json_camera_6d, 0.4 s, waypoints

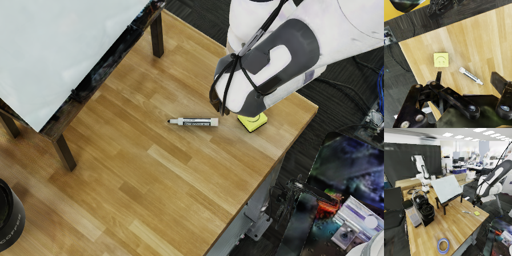R 104 -55 1141, 1 45 89, -83 51 -25, 88. Camera 1173, 0 -46 -89
{"arm": {"position": [0.104, -0.055, 1.141], "rotation": [0.563, 0.736, -0.376, -0.826, 0.505, -0.249], "gripper": 0.088}}

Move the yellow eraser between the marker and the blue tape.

{"arm": {"position": [0.137, -0.046, 1.277], "rotation": [0.548, 0.744, -0.383, -0.836, 0.488, -0.250], "gripper": 0.088}}
